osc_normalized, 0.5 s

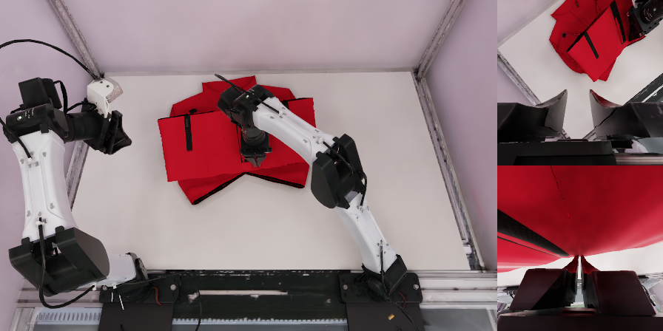R 333 0 98, 18 -9 -98, 0 -100 9, 0. L 305 326 272, 59 -48 -65, -62 -78 2, 42. Camera -170 -1 954, 49 3 -87, 0 -100 -3

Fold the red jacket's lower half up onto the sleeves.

[-0.020, 0.014, -0.004, -0.001, 0.011, -0.009, 1.00, 0.000, 0.000, 0.000, 0.000, 0.000, 0.000, -0.01]
